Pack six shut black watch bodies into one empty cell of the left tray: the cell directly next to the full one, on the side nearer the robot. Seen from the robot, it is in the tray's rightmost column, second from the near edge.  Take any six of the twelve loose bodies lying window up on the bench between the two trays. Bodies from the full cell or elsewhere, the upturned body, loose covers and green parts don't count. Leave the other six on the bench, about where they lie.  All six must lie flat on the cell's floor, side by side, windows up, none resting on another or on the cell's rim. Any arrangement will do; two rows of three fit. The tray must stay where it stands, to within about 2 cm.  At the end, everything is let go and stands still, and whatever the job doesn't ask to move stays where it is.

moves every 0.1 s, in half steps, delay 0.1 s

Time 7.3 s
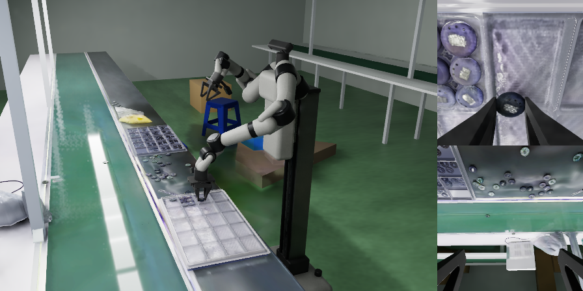C520 R481621762446582480534500406089e547618830 L482698632500600500595500531027e560603631

hold
L499500502500500500490
hold
L500500500500500500504
hold
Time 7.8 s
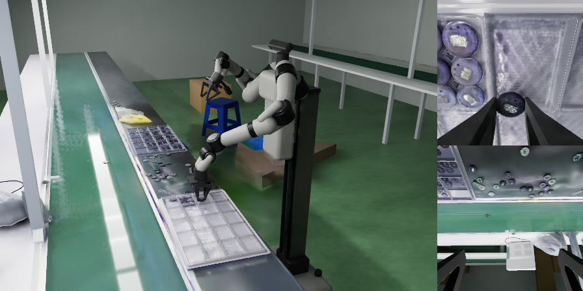C520 R481621762446582480534500406089e547618830 L482698633500600500595500531027e560603631

L500500500500500500490
L500500500500500500516
L500500500500500500516
L500500500500500500512
hold
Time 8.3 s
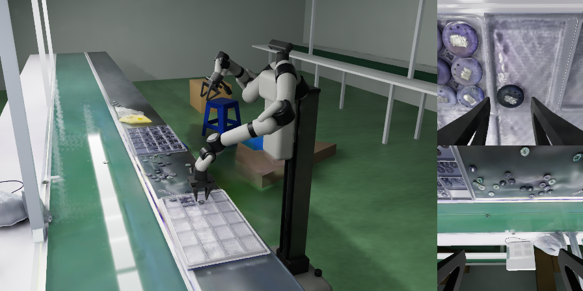C520 R481621762446582480534500406089e547618830 L482698633500600500595500531041e560603631

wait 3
L502494501
L502486501
L494476511500504500500
L492468516500506500500
L477470545500516500500
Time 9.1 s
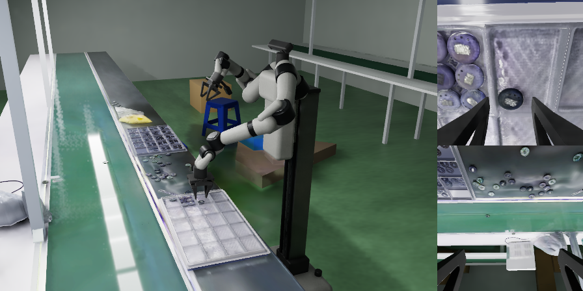C520 R481621762446582480534500406089e547618830 L481695636499600501596500528041e559602632

L466476569498524499500
L454486596500532500500
L446492612502538501500
L445494614502540501500
L447496609500538500500
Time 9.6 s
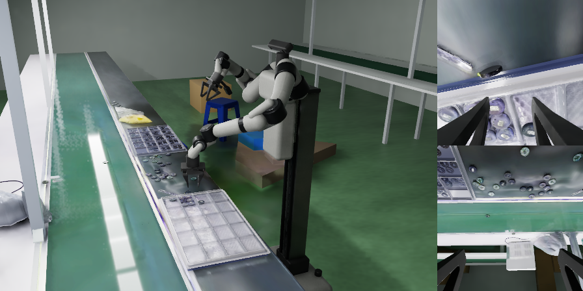C520 R481621762446582480534500406089e547618830 L470692658500600501600500501041e550603637

L447496609500538500500
L449496611500538500500
L450496614500538500500
L448496613500538500500
L448496613500538500500
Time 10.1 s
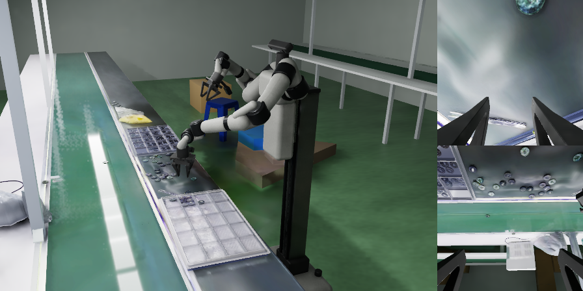C520 R481621762446582480534500406089e547618830 L457692685500600500595500468041e536608651

L448496613502538501500
L454504609503536499500
L458516602501532498500
L474524578501524498500
L484524560503516499500
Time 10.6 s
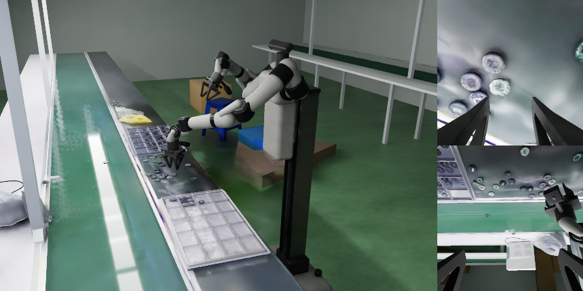C520 R481621762446582480534500406089e547618830 L446694708500600500582500443041e524611669

L491524531502508501500
L498526510
L501520503
L501514503
L501506504
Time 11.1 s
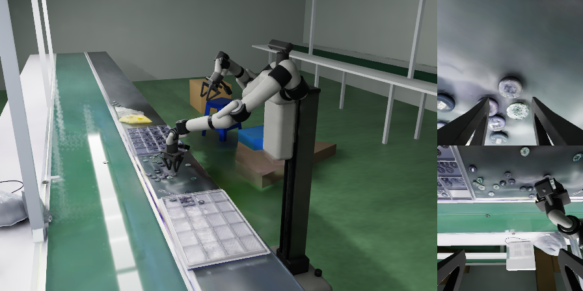C520 R481621762446582480534500406089e547618830 L445700711499600500580500441041e522613677

L501500504
hold
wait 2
L500508500
L500516500
L501524503
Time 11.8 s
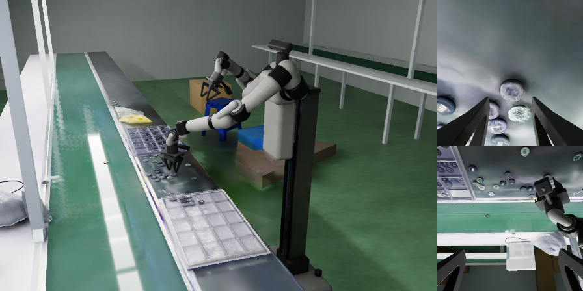C520 R481621762446582480534500406089e547618830 L444701711499600500580501440041e521614678

L502528505
L502520505
L502512507
L501504504501500498479
L501502504501500498479
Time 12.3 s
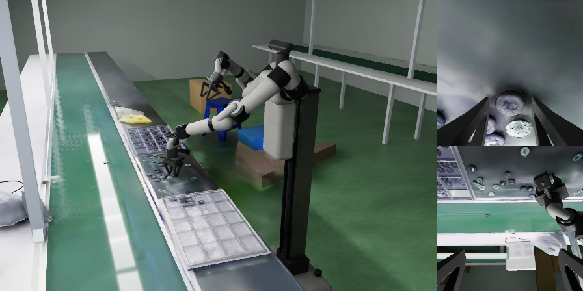C520 R481621762446582480534500406089e547618830 L445705712500600500580500440032e521615681

L501502503500502500488
L504498501500500500494
L504496501500500500494
L501498496500500500494e498500506
L500502489498498499504e497500508
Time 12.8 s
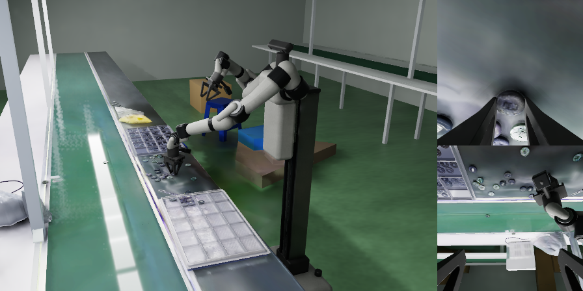C520 R481621762446582480534500406089e547618830 L446705714500600501579501439027e521615681

L499500491
L500500494
L499500496
L499500496
L499498496
L499500496
Le497504508
hold
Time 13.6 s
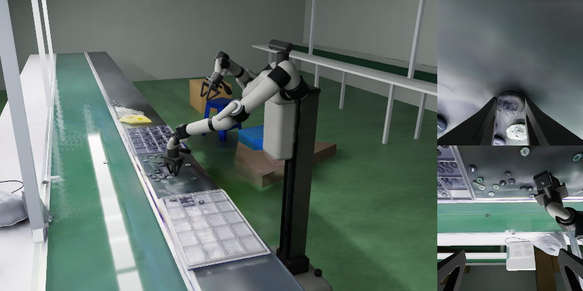C520 R481621762446582480534500406089e547618830 L445705712500600501579500439027e521615681

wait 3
L501496503
L502494505
L501488504
L501482503
L500476500
L499472496
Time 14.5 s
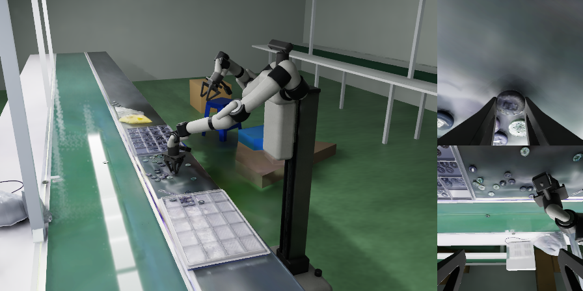C520 R481621762446582480534500406089e547618830 L446702714500600501579501439027e522613678

L504462489500496500500
L507452481
L520458452498486499500
L534468425498476499500
L551488395496470499500
